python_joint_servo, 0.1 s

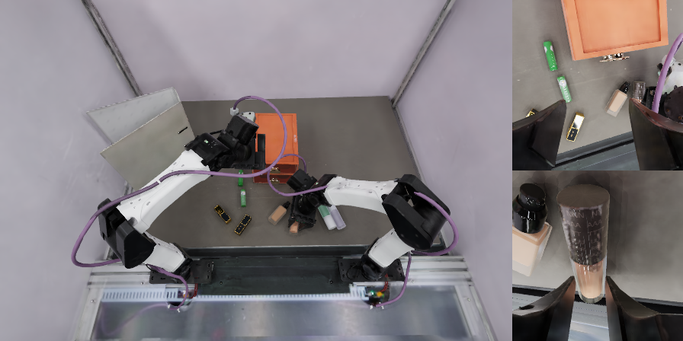R joints 46 90 46 -34 -6 60, 151 -77 23, 4 22 -97, -24 -94 -22, 30. L joints -44 84 82 -49 -11 -32, 282 64 236, 58 -28 -76, -18 -96 21, 66. Camera -155 30 924, 51 3 -86, -1 -100 -4
right.servo_j([0.797, 1.576, 0.795, -0.585, -0.098, 1.056])
right.gripper.move(0.030)
left.servo_j([-0.759, 1.458, 1.435, -0.861, -0.197, -0.565])
left.gripper.move(0.066)

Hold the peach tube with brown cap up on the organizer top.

right.servo_j([0.786, 1.482, 0.835, -0.702, -0.090, 1.034])
right.gripper.move(0.000)
left.servo_j([-0.946, 1.453, 1.510, -0.944, -0.513, -0.738])
left.gripper.move(0.065)
